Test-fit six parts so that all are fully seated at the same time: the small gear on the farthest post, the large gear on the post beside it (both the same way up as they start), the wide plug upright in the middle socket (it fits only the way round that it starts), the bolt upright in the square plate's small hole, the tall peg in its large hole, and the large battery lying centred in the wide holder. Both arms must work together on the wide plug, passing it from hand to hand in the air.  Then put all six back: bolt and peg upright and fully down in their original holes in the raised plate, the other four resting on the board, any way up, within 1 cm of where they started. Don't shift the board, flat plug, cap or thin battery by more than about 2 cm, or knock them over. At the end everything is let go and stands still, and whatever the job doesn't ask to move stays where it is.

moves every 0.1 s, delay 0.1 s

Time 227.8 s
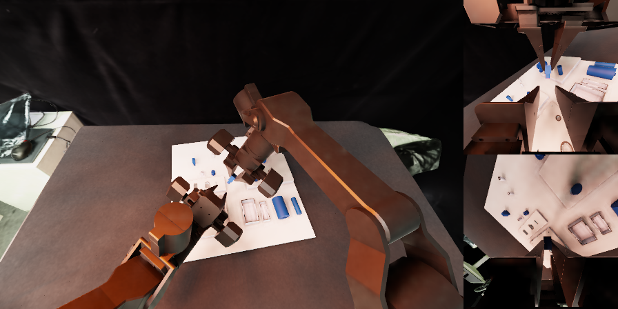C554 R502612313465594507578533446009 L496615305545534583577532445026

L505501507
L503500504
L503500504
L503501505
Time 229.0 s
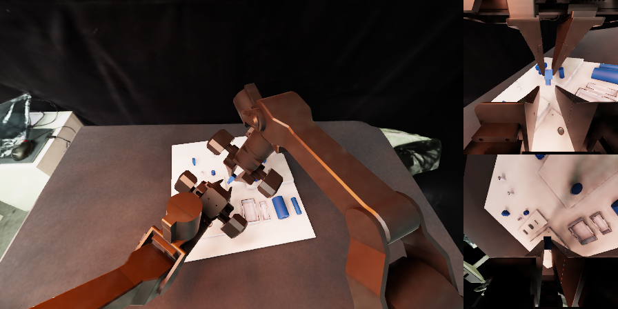C554 R502612313465594507578533446009 L499617310545534582577532445026

L502501503
L502500504
L502500504
L503501504
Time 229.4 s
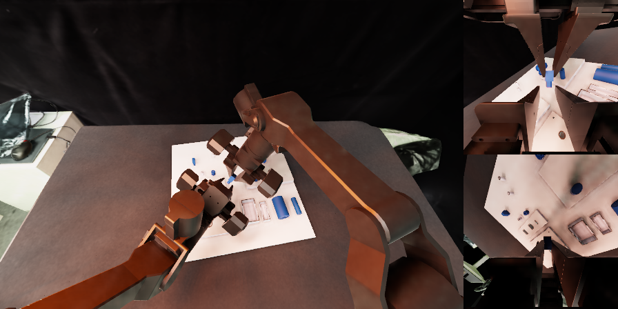C554 R502612313465594507578533446009 L500617311545534582577532445026

L502501503
L501500502
hold
L500499501501500500475
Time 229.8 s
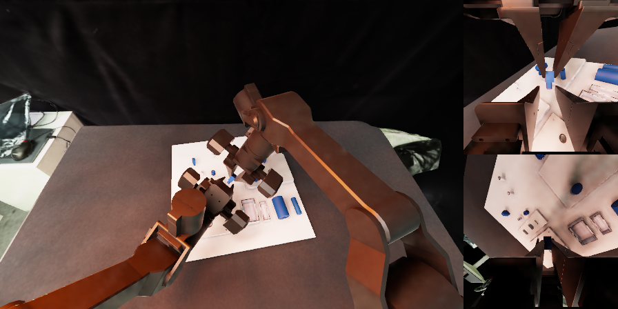C554 R502612313465594507578533446009 L500618312545534582577532445026

L501499500501500500475
L501500500500500500489
L500500500500500500495
L500499501501500500495
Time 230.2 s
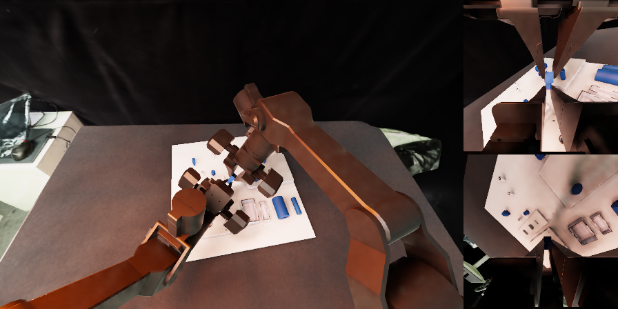C554 R502612313465594507578533446009 L501618312546534582577532445006

L500500500501500500495
hold
hold
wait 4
R500500500500500500520
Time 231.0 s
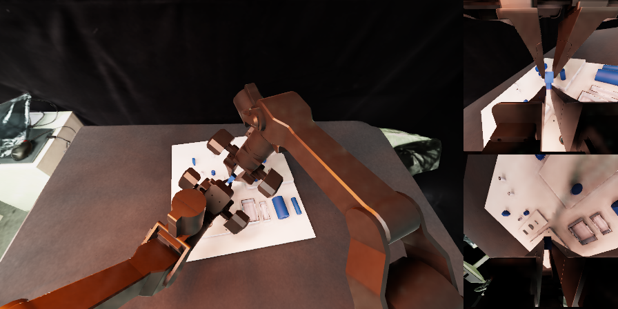C554 R502612313465594507578533447009 L501618312546533583577532445006

R500500500500500500520
R500500500500500500513
hold
hold
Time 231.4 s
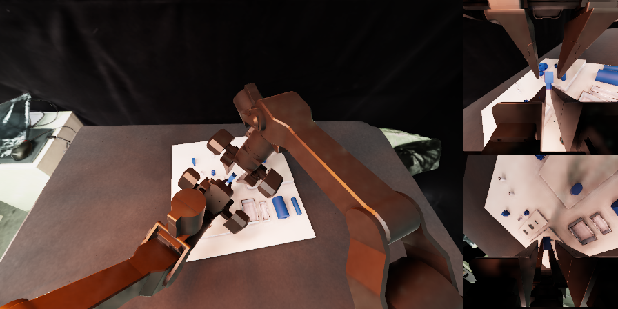C554 R502612313465594507578533446027 L501617312545533583577532445006

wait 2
R498500500 L496503500
R496501499 L494505498
R494501498 L491506498
R493502498 L492506498
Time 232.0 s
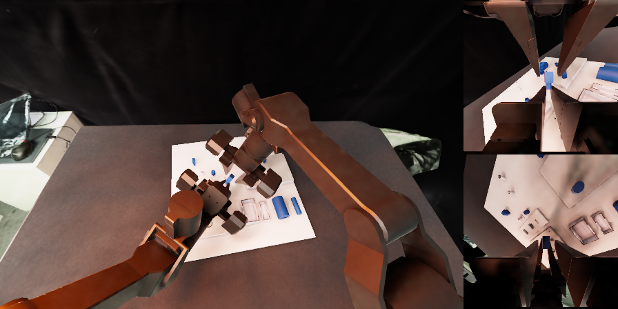C554 R501612313465594507578533447027 L499619312545533583577532445006

R494502499 L493505499
R495501499 L493505500
R495501499 L494505499
R496501499 L494504499
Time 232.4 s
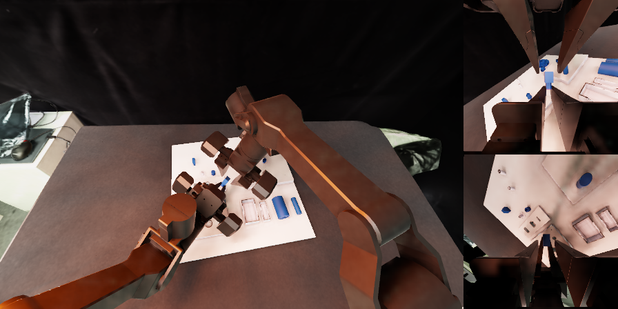C554 R498613312465594506578533447027 L496621311545533583577532445006

R496501499 L495504499
R497501499 L495503499
R497501499 L496502499
R498501500 L497503499
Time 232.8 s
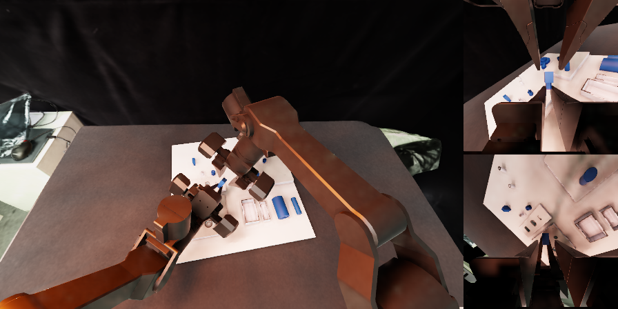C554 R497613312465594506578533447027 L494622311545533583577532445006

R497500500 L497502500
R497501500 L496502500
R497500500 L496503499
R497500500 L496503499
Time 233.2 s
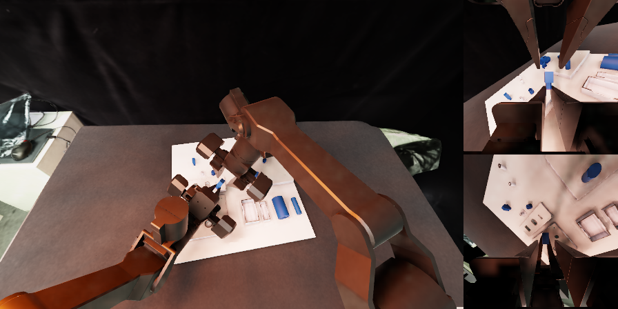C554 R496613311465594506578533447027 L493623311545533583577532445006

L498502499
R499500500 L498502500
R498501500 L497502500
R498501500 L496503499
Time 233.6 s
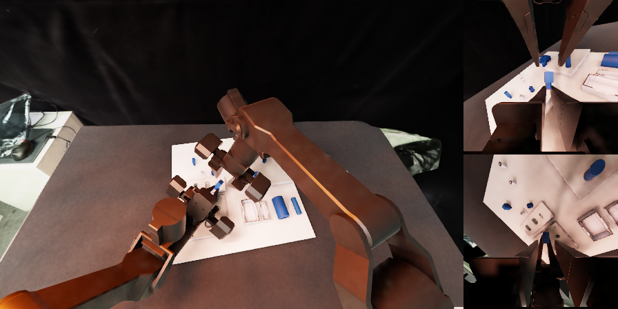C554 R495613311465594507578533447027 L492624311545533583577532445006

R497501499 L496503499
R498501499501500500500 L497502500
hold
hold
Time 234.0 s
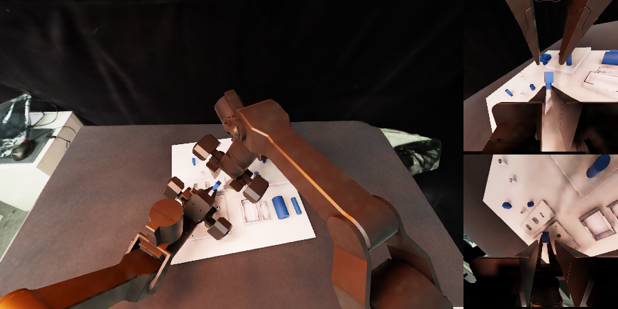C554 R494614311465594507578533447027 L490624310545533583577532445006

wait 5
R499502501
R498503501
R498504501
R498505501
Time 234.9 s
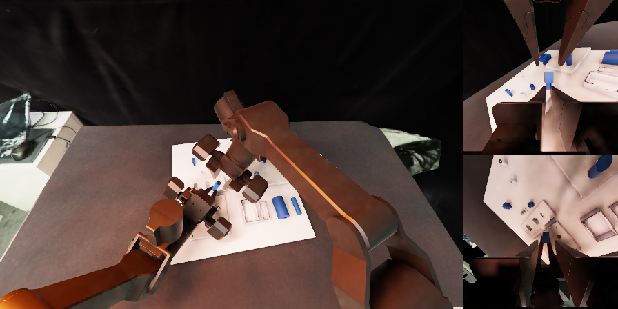C554 R494614311465593508578533447027 L490625310545533583577532445006

R499504501
R499503500
R499503500
R498505500
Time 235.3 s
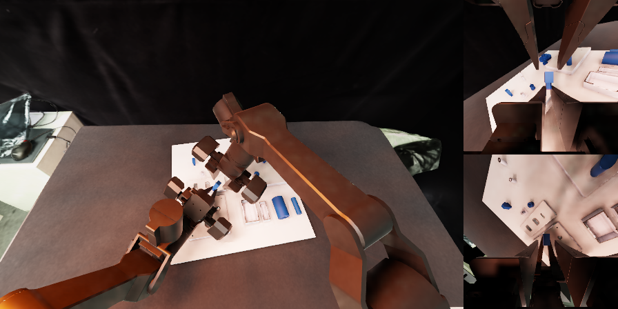C554 R493616311465594507578533447027 L490625310545533583577532445006

R498505501
R498504501
R499504501
R498504501
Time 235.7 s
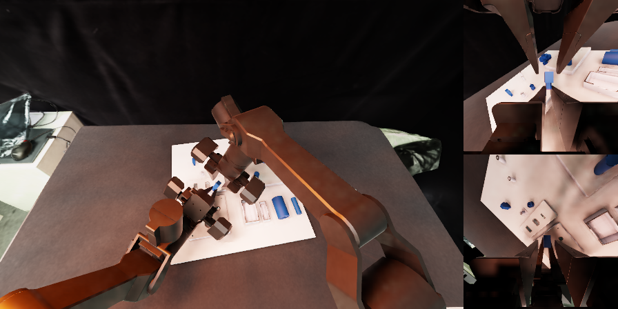C554 R492617312465593508578533447027 L490625310545533583577532445006

R499504500
R499503500
hold
R500500500500501500479
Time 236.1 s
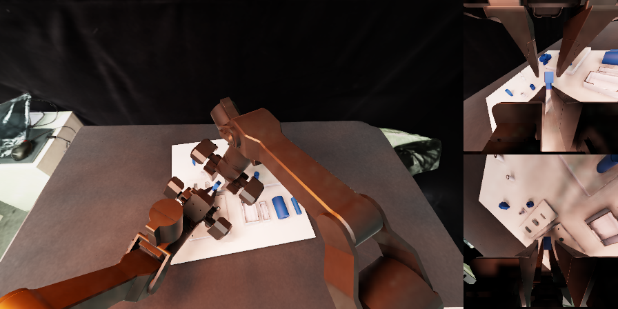C554 R492618312465594507578533447027 L490625310545533583577532445006

R500500500500501500479
R499500500500500500491
hold
hold
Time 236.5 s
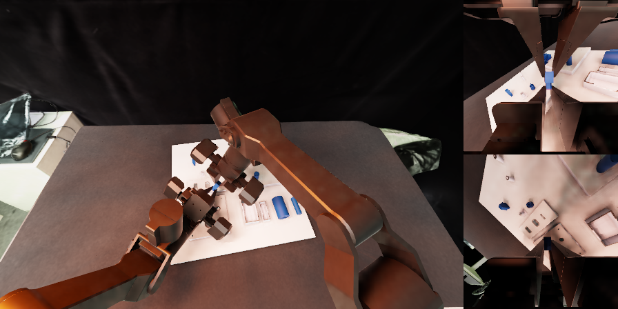C554 R492618312466594508578533446009 L490625310545533583577532445006

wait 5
L500500500500500500519
L500500500500500500519
L500500500500500500517
hold
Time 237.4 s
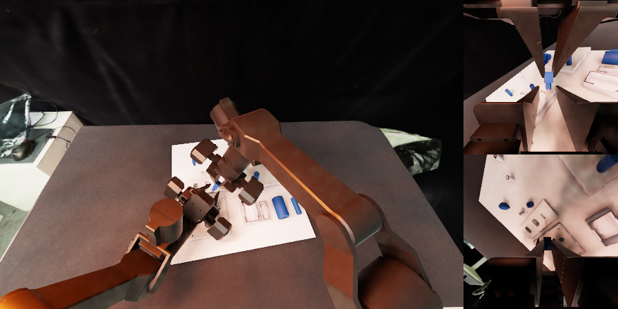C554 R492618312466594508578533447009 L490625310546533583577532445024

hold
hold
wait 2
L498499496
L496498493
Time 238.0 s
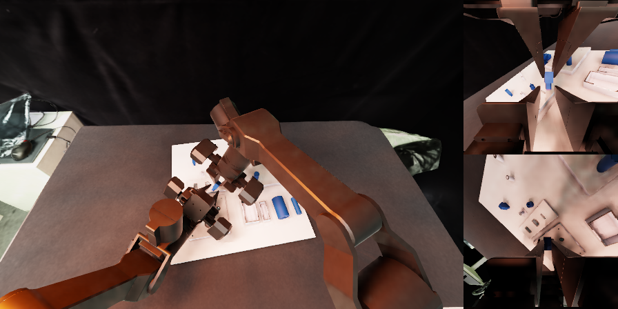C554 R492619312466594508578533447009 L490624310546533583577532445023

L495498492
L496497493
L497497493
L497498494
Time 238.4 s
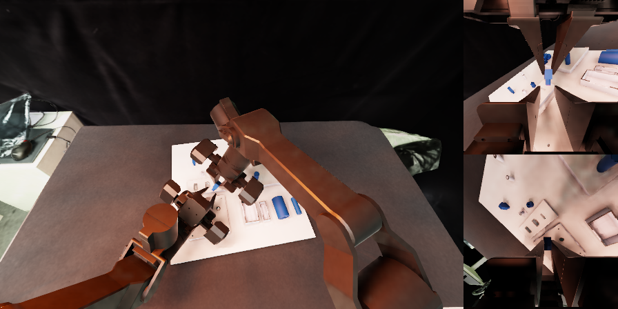C554 R492619312466594508578533447009 L488623307545533583577532445023

L497498495
L498499496
L498499496
L498499496
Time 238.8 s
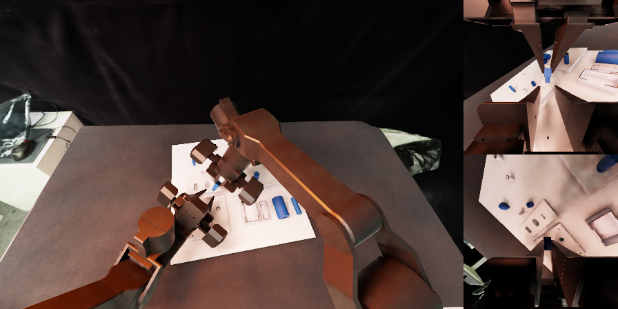C554 R492619312466594508578533447009 L488623305545533583577532445023

L498499496
L498498496
L498498496
L498499496
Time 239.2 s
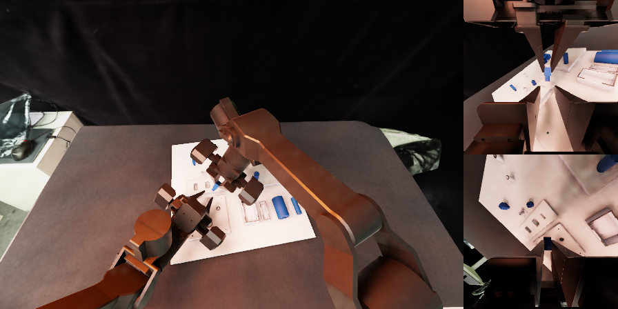C554 R492619312466594508578533447009 L487622304545533583577532445023

L499500497
L499500496
L499499496
L498499496
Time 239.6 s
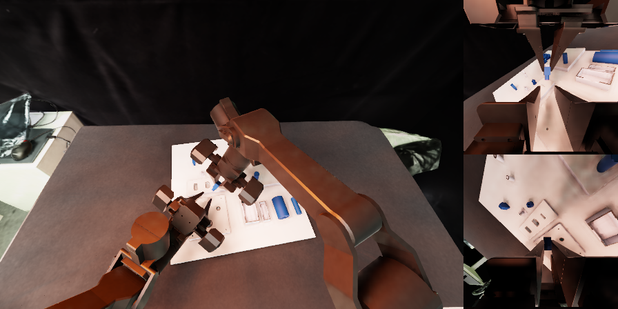C554 R492618312466594508578533447009 L486621303545533583577532445023

L498499496
L498500495
L498499496
L499500498
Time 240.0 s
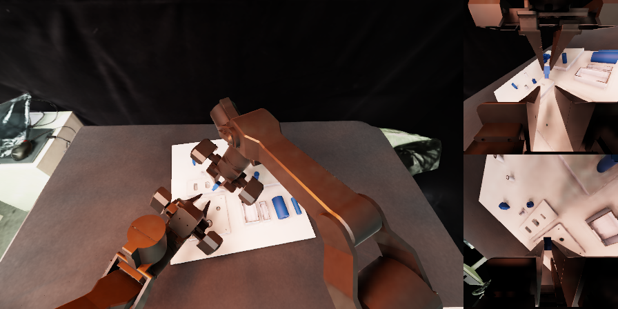C554 R492618312466594508578533447009 L485621301545533583577532445023

hold
hold
hold
L492498502499497499500
L470492508498490497500
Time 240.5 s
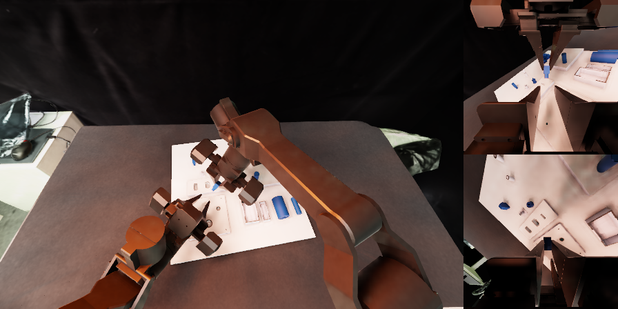C554 R492618312466594508578533447009 L485620301545533583578532446023

L439485513497481493500
L414480511497474489500
L399478502498469487500
L396479491499466486500
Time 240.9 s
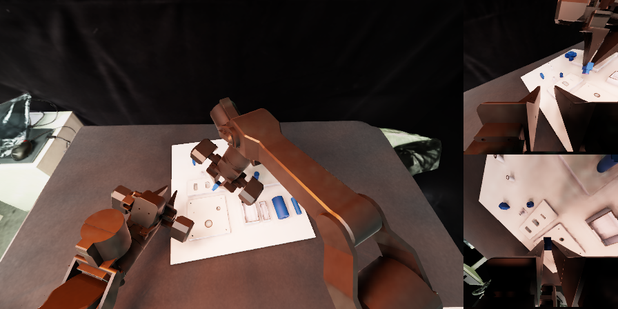C554 R492618312466594508578533447009 L454613305519531593595519475023

L401483480500467486500
L415487474502470488500
L435491474502476491500
L463495482502486494500
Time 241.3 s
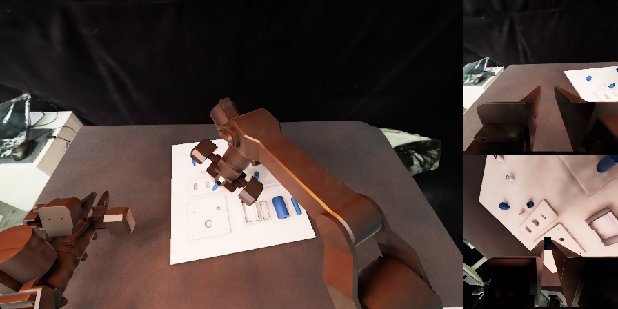C554 R492618312466594508578533447009 L420607297484529594599503516023

L485499492500494497500
L498500498
hold
hold
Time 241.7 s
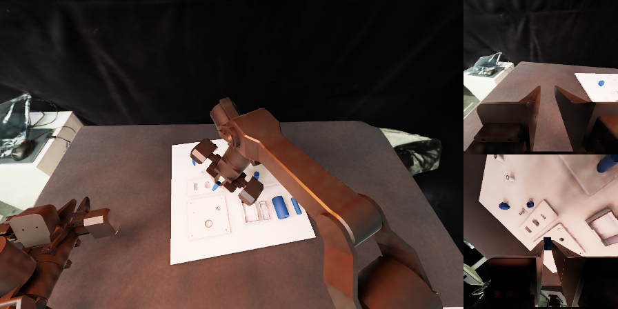C554 R492618312466594508578533447009 L417607295480530593598500521023

hold
R499502500502498499500
R497507502508492495500
R494513503516484490500
R491517505522478485500
